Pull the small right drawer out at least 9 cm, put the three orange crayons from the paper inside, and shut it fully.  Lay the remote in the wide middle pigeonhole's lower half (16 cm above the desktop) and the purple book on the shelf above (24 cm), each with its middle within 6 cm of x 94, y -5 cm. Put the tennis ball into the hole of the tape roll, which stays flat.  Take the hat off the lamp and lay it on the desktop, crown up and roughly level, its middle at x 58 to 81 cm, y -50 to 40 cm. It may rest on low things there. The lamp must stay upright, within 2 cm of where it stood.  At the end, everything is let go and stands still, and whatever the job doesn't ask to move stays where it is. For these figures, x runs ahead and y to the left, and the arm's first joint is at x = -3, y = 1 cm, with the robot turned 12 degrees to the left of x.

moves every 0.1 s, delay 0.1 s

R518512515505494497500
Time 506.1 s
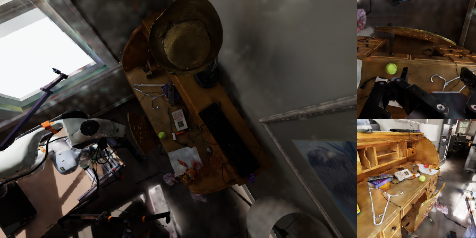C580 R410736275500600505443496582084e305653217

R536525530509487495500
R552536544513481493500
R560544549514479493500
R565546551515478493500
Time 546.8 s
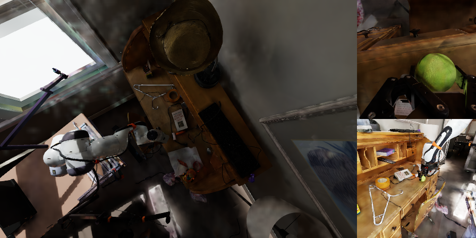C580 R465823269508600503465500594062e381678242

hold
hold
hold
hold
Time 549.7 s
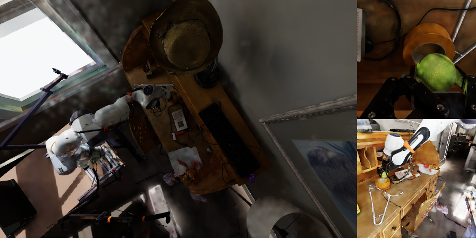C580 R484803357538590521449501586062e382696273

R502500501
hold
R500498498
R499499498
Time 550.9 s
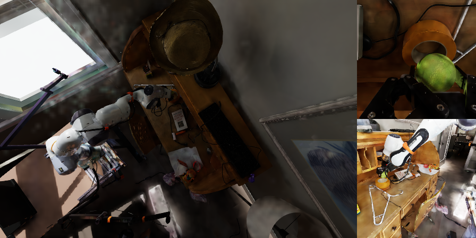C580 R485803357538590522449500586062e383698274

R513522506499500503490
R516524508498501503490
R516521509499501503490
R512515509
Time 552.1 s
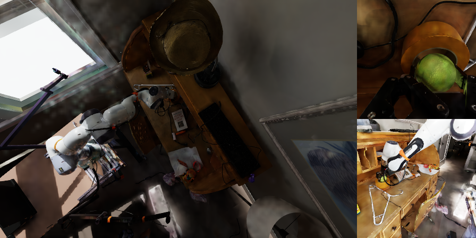C580 R490815359536591521450500586062e386709276

R503503503
R502502503499500501514
R502502503499500501514
R501502503499500501514
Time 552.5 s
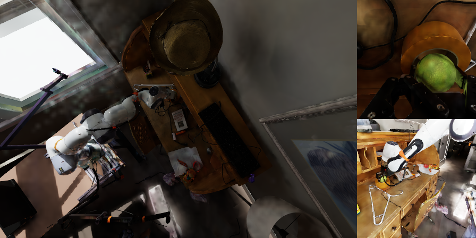C580 R490815359536591521449500586068e386710276

R501502502499500501508
R500502501
R500502500
hold
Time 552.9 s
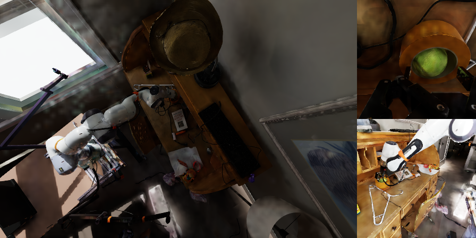C580 R490815360535591520450500586076e386711276

hold
hold
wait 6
R485478491
R470457482
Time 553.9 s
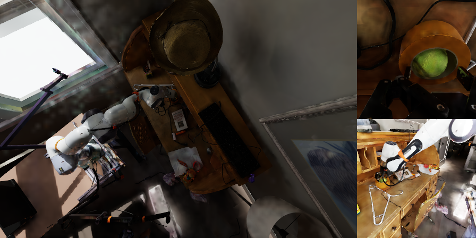C580 R490815360535591520449500586076e386708276

R460440468
R453429455501502499500
R463438433502504497500
R474451416503505496500
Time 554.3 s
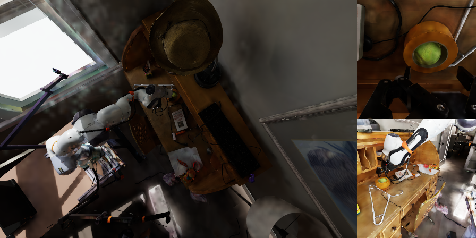C580 R484798354536591521448501586076e382694270

R488468404503506494493
R498478401504506493493
R503483404504505492491
R506483408504505492500
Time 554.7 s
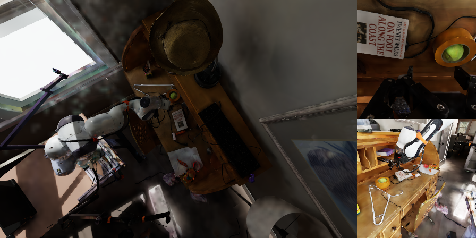C580 R487790326543588521454502589069e377679257

R507482412504504492494
R508480414505504492500e491479452
R509479415505504491495
R511479415505504491500
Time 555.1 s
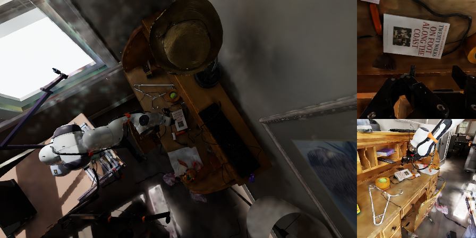C580 R494786300550584522458502591062e377674244

R511480416505504491494
R512480417504504491500
R513481418504504491494
R513481419504505491500
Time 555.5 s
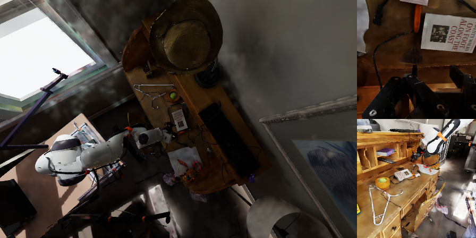C580 R500781273557579522462502593055e376672228

R516482420505504490494
R520485422505504490500
R531488427506504489495
R542489431507504488500
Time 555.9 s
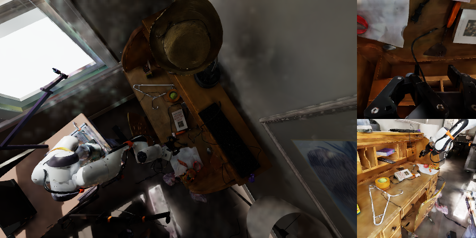C580 R506775247564574520467503594049e375674213

R561492450507503487500
R576495467507502487500
R588501492507501487500
R594507510507500488500
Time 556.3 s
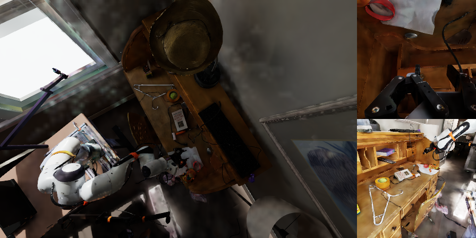C580 R523770232573565521470502595047e380685203

R583512517505500491500
R570513516504500493500
R547511509502501495500e527553508
R529508503501501497500e516536504
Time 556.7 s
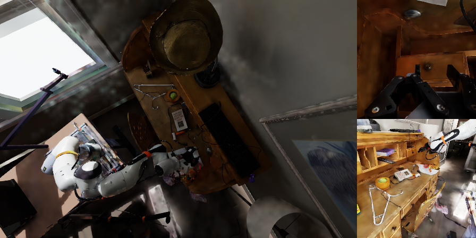C580 R543772238577559525469501595047e390701203

R515506499
R508504499
R504503503
R502502505
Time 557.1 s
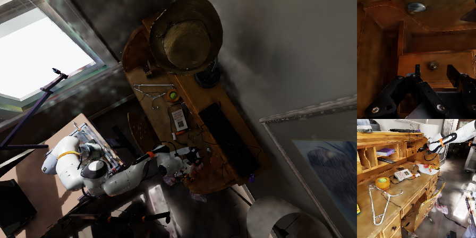C580 R547773236578557524470502595047e392707204

R501503505
R501503504
R501503502
hold
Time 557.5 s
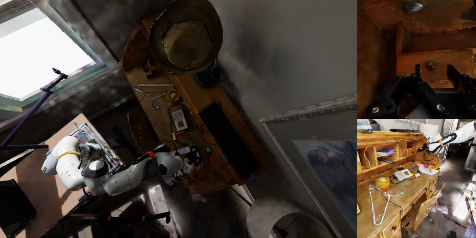C580 R547774238578557525470500595047e393708204

hold
R499500498
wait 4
R512503505
R524505511
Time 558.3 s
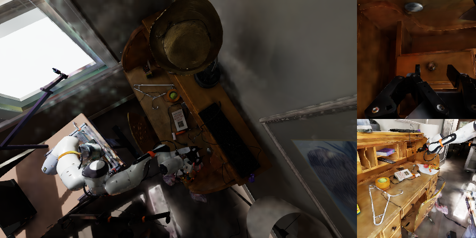C580 R547774237578558524470500596047e394710205

R529506514
R532508515
R531510512
R529511508
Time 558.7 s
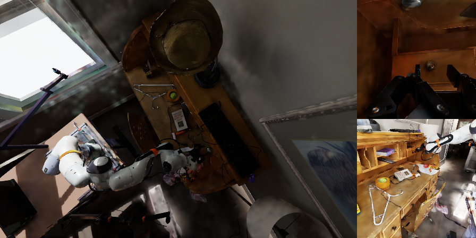C580 R554775242577559524471500596047e397715210

R525510505
R520507503
R516506502
R514506501
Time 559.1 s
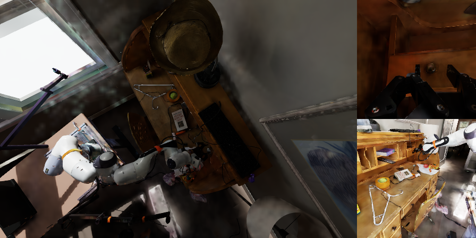C580 R560778244578559523471501596047e399724216

R513506501
R512507502
R512507502
R511507503
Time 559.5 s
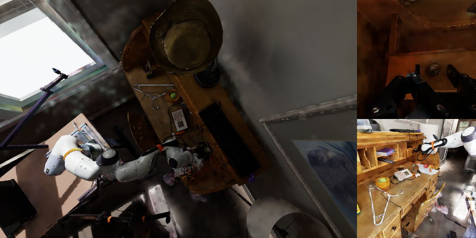C580 R562779244578559522472501596047e400728219

R508505502
R506504501
R504503500
R502502499
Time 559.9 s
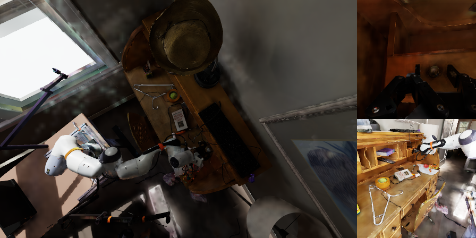C580 R564780245578558522472502596047e401732222

R501501500
hold
R501502501
hold
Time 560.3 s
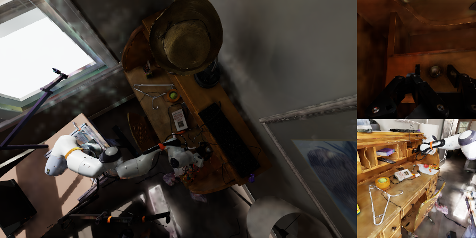C580 R564780245578558523471500596047e401733223

hold
hold
hold
hold
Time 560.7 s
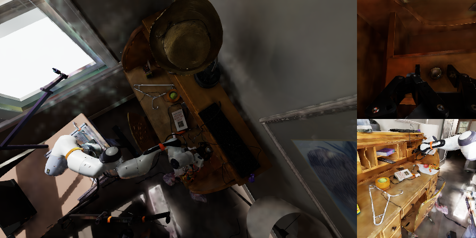C580 R564780245578558524470500596047e401734223

hold
hold
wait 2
R499500500500500500460
R499500500500500500460
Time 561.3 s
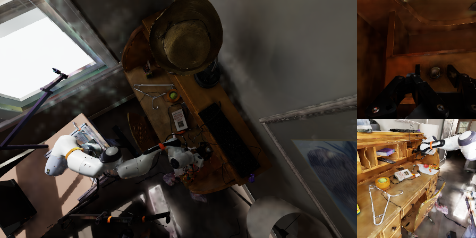C580 R564780245578557524470500595044e401734223

R499500500500500500460
R499500500500500500466
R499500500500500500475
R498499499500500500480e500495496
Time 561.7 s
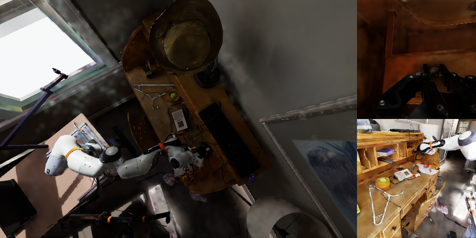C580 R564780245578557524470500595020e401734223

R498499499500500500480
R498499499500500500480
R498499499
R498499499
R498499499
R498499499
R486499492
R473499484
R462499478
